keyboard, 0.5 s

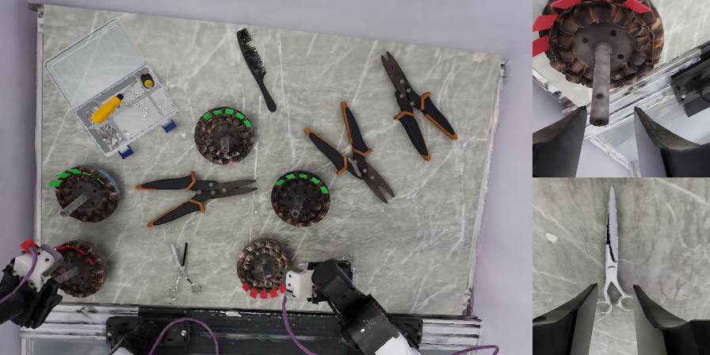R 223 767 -315, -17 99 0, 4 1 100, 33. L -399 677 -308, 25 97 0, 84 -22 -49, 45. Camera 804, 8 99 -11, 100 -8 0

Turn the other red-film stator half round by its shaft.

R> a61 r71 w79 i10 q16 l12 z15 L> d3 f11 x45
